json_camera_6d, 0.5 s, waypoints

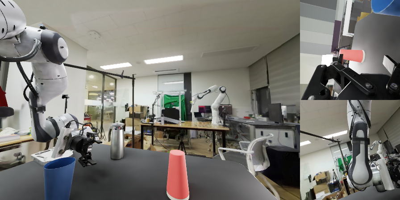R -234 240 484, 86 10 -51, -20 97 -16, 87. Camera 340, 1 -100 8
{"arm": {"position": [-0.234, 0.240, 0.484], "rotation": [-0.473, -0.241, -0.847, -0.203, 0.966, -0.161], "gripper": 0.087}}

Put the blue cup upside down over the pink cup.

{"arm": {"position": [-0.359, 0.275, 0.455], "rotation": [-0.237, -0.777, -0.583, -0.536, 0.605, -0.589], "gripper": 0.087}}
